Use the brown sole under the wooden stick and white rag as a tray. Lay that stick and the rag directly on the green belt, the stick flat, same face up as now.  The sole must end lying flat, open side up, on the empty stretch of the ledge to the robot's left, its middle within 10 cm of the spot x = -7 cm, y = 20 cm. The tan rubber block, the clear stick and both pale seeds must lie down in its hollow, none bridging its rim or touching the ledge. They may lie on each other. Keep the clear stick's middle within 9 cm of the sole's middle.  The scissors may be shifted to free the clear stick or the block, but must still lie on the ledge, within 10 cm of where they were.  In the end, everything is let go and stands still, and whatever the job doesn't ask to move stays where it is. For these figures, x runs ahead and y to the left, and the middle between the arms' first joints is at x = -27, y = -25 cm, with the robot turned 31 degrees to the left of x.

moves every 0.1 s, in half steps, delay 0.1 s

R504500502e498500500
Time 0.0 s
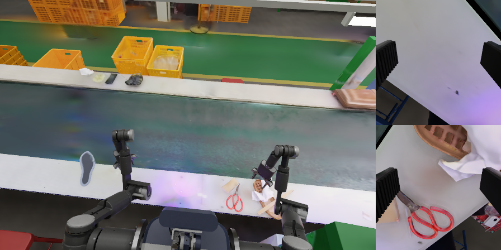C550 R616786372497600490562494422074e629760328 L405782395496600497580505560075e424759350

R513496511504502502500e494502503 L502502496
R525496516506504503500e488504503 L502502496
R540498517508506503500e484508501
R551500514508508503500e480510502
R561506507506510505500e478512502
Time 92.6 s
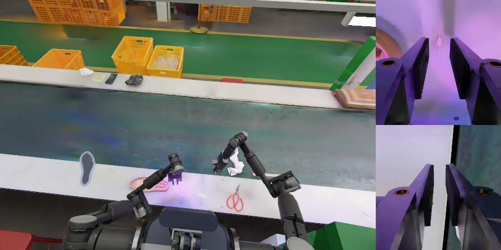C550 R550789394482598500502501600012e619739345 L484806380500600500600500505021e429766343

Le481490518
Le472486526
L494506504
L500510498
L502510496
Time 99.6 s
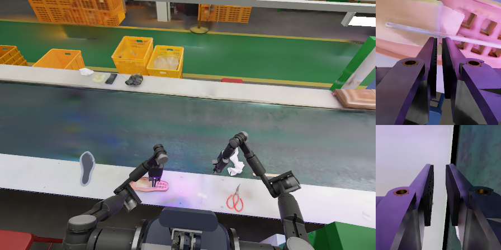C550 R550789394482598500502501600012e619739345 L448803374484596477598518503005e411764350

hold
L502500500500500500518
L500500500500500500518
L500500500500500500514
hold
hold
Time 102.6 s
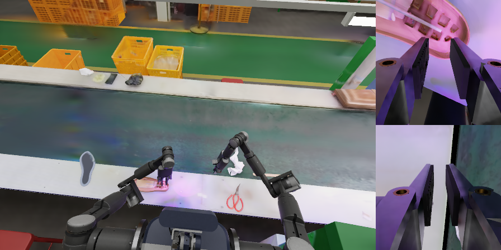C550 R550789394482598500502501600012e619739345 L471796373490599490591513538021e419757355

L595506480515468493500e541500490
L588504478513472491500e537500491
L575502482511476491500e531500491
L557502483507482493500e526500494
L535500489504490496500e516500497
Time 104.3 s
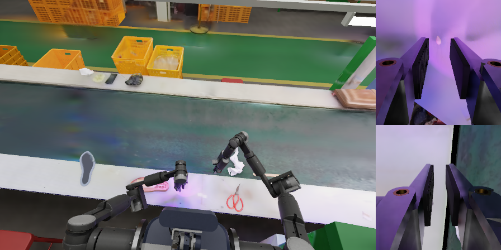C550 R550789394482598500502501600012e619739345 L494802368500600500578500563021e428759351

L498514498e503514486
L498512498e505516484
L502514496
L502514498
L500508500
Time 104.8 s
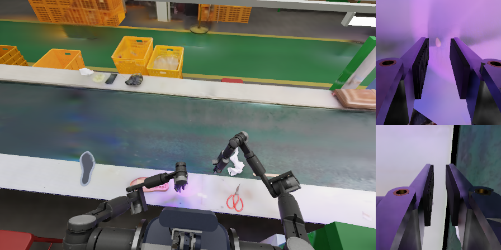C550 R550789394482598500502501600012e619739345 L494805368500600500578500563021e428761349

L500508500
L500508500
L498510498
L500508498e505512488
L500508500e507512485
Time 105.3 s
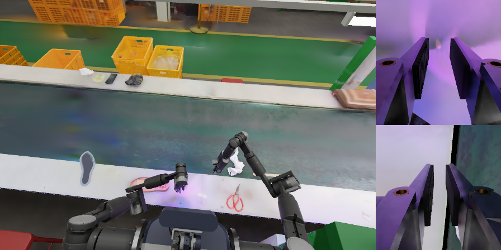C550 R550789394482598500502501600012e619739345 L494807368500600501578500563021e427762348

L502504498
L500504498
L500506500
L500506500
L500504500
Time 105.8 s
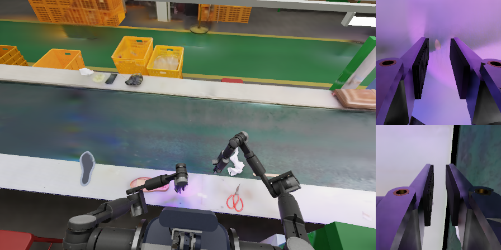C550 R550789394482598500502501600012e619739345 L494808368500600500578500563021e428763347

L500504500
L500504500
L498506500e505508490
L498506500e505510488
L502506496
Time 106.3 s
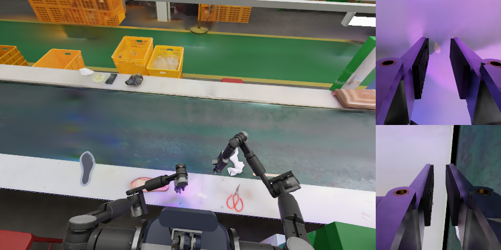C550 R550789394482598500502501600012e619739345 L494810368500600501578500563021e428764346

L502504498
hold
L500502500
hold
L500504500
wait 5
L500502500500500500495
L500504500500500500495
L500502500500500500495
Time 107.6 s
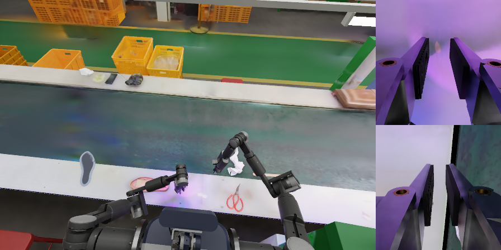C550 R550789394482598500502501600012e619739345 L494811368500600501578500563019e428765345

L498502500500500500494
L498502500500500500495
L498502498500500500494
L498502498498502500495
L498498500500500500495
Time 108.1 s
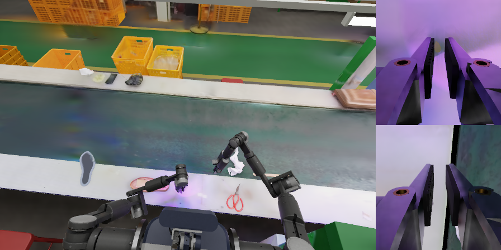C550 R550789394482598500502501600012e619739345 L495810368501600501578499563007e428765345

L500498500500500500495
L500500500500500500495
L500500500500500500495
L500500500500500500495
L500490500500500500507
L500480500
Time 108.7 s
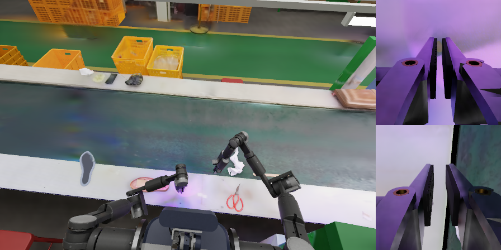C550 R550789394482598500502501600012e619739345 L494810368500600500578500563005e428765345

L500476502
L502474502
L502474500
L502474500
L502474502
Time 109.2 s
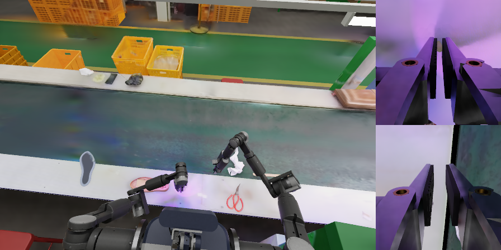C550 R550789394482598500502501600012e619739345 L494805367500600500578500563005e430763346

L502474502
L502484500
L502494500
hold
hold
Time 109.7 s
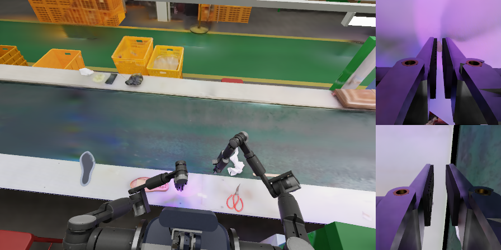C550 R550789394482598500502501600012e619739345 L494801367500600500578500563005e430762347

L483496511500490502500e496500500
L435486536498464504500e482506500
L378478556495436508500e464512499
L336476558491418511500e454516498
L325476545491416511500e451516496
L347480523491426511500e459514493
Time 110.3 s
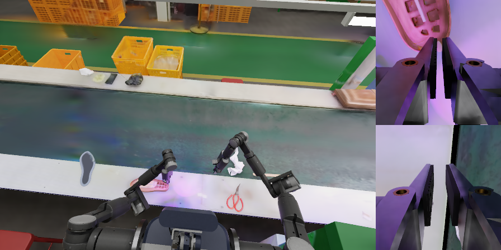C550 R550789394482598500502501600012e619739345 L467796378494600495538507592005e425764347

L400490506493452507500e474508496
L462496501498482502500e488504497
L492500501
hold
hold
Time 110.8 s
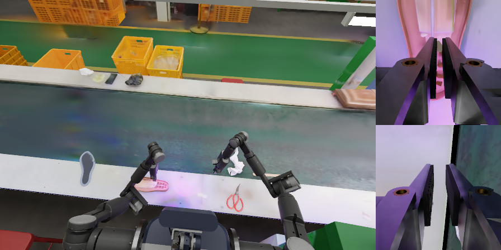C550 R550789394482598500502501600012e619739345 L450794380493599489510512599005e419766345

hold
L500518500e497508490
L500554500e494526472
L498562498e493530466
L497536494e496516482
L500510496
hold
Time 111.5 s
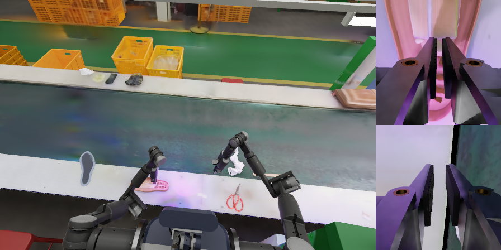C550 R550789394482598500502501600012e619739345 L449803379492599489510512599005e418770341

hold
hold
L500500500500500500514
L500500500500500500513
L500500500500500500510
hold
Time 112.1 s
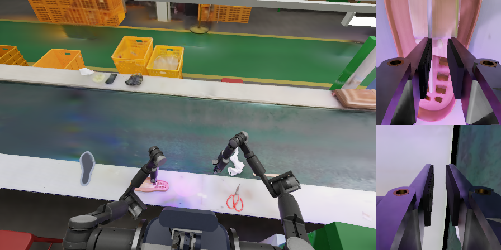C550 R550789394482598500502501600012e619739345 L449803379492599489510512599016e418770341

hold
hold
L500490500
L500480500
L500476502
L500474502e486482523
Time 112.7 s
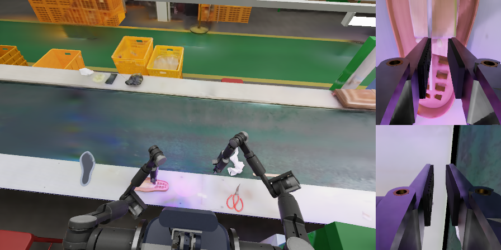C550 R550789394482598500502501600012e619739345 L449800380492599489510512599016e419769342

L502484502e484486519
L496494504
hold
hold
L481496516e483496508
L436486550504500496500e440482525
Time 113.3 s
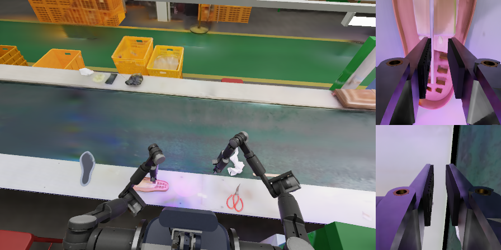C550 R550789394482598500502501600012e619739345 L448798380492599489511512599016e412766346

L383464588509500493500e391466541
L349442607515498491500e367448545
L354430601517496492500e375444537
L395444567514496495500e414456521
L452472528506496499500e463480509
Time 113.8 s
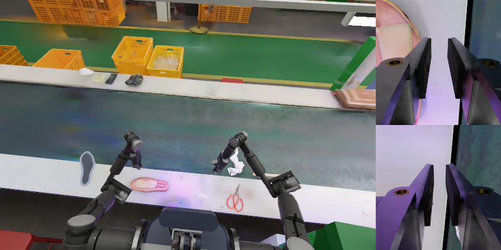C550 R550789394482598500502501600012e619739345 L419785402500600500512500599016e392758353

L487494507
hold
hold
hold
hold
